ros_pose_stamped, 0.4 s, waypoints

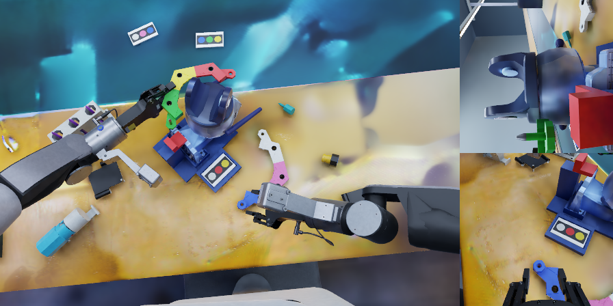R 237 -32 71, 26 71 -65, 93 -36 -1, 39. L 501 128 121, 58 -81 -10, -5 9 -99, 14. Camera 151 -13 854, 25 3 -97, -9 -99 -6
right_pose: {position: {x: 0.2374, y: -0.0324, z: 0.0711}, orientation: {x: -0.750, y: -0.513, z: -0.341, w: 0.241}}
right_gripper: {position: 0.0388}
left_pose: {position: {x: 0.5009, y: 0.1280, z: 0.1212}, orientation: {x: -0.224, y: 0.708, z: -0.635, w: 0.211}}
left_gripper: {position: 0.0139}

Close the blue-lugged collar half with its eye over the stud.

right_pose: {position: {x: 0.2265, y: -0.0425, z: 0.0604}, orientation: {x: -0.755, y: -0.503, z: -0.344, w: 0.243}}
right_gripper: {position: 0.0398}
left_pose: {position: {x: 0.4990, y: 0.1279, z: 0.1192}, orientation: {x: -0.224, y: 0.710, z: -0.634, w: 0.210}}
left_gripper: {position: 0.0000}
